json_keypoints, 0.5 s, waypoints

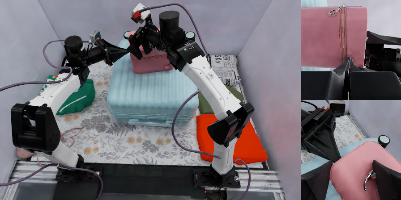R 434 71 394, 53 82 -23, 85 -50 17, 74. L 427 110 354, 55 -84 -1, 2 -1 100, 0. Camera -97 -3 847, 51 0 -86, 3 -100 1
{"right": {"points": [370.5, -27.0, 421.9, 394.2, 94.6, 386.2, 474.1, 47.3, 402.3]}, "left": {"points": [361.4, 210.1, 355.9, 427.2, 109.6, 364.2, 426.8, 109.7, 344.2]}}

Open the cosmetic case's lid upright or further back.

{"right": {"points": [374.1, -28.1, 428.1, 413.3, 83.0, 392.8, 459.2, 56.1, 399.9]}, "left": {"points": [340.2, 211.8, 355.3, 412.2, 115.7, 363.9, 411.7, 115.6, 343.9]}}
